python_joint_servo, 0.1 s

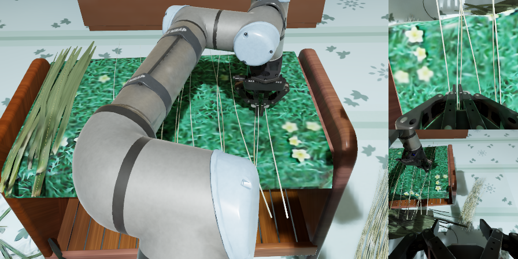R joints -72 -54 -111 -78 82 16, 378 -293 244, 48 1 -88, 0 -100 -1, 88. L joints -105 -131 -51 -88 90 -191, 711 -85 22, -1 0 -100, 7 100 0, 9. Camera -15 8 662, 71 7 -70, 6 -100 -5
right.servo_j([-1.251, -0.950, -1.933, -1.357, 1.430, 0.281])
right.gripper.move(0.088)
left.servo_j([-1.830, -2.290, -0.886, -1.541, 1.567, -3.337])
left.gripper.move(0.009)

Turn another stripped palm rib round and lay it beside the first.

left.servo_j([-1.830, -2.286, -0.901, -1.523, 1.569, -3.345])
left.gripper.move(0.010)
